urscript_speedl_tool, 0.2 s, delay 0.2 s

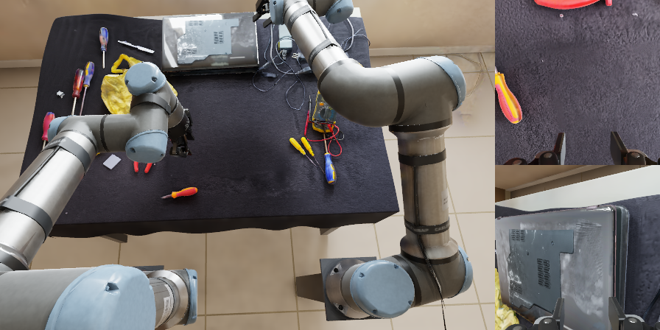R 43 839 830, -65 76 2, 76 64 8, 45. L -170 845 375, 12 99 -3, 11 2 99, 45. Camera 953, 0 94 35, 100 0 0

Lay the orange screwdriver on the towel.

speedl(in_tool([0.000, 0.000, 0.000, 0.00, 0.00, 0.00]), a=5) # right
rq_move(123) # right
speedl(in_tool([0.026, -0.108, 0.043, -0.03, 0.10, -0.33]), a=5) # left
rq_move(123) # left
